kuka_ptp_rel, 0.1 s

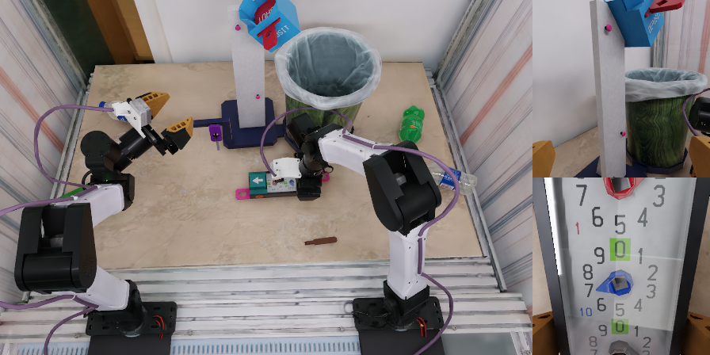R joints 28 115 76 -41 -3 -65, 348 -109 26, 13 12 -98, 99 5 13, 68. L joints 2 87 36 67 50 -14, 387 185 292, 65 -75 16, -76 -65 1, 81. Camera -168 -5 967, 49 0 -87, -2 -100 -1

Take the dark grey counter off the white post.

R: PTP_REL {A1 -0.09, A2 0.01, A3 0.10, A4 -0.13, A5 -0.15, A6 -0.18}
R: GRIP(26.6)
L: GRIP(80.8)
